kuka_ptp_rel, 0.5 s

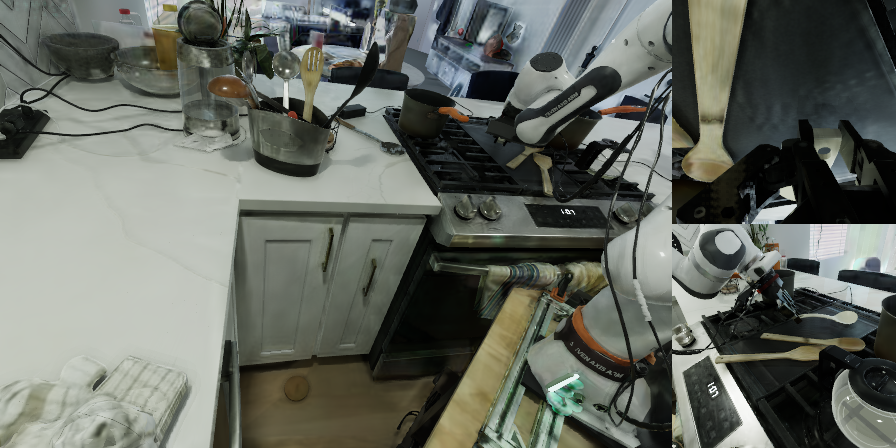R joints -41 14 -14 -121 -46 165 66, 411 -556 60, 12 -58 -81, 98 21 -1, 22. Camera 221 625 449, 43 -65 -63, -75 -64 15

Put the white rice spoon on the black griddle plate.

PTP_REL {A1 0.55, A2 0.96, A3 -0.76, A4 0.11, A5 -1.09, A6 0.82, A7 1.35}
GRIP(0.0)
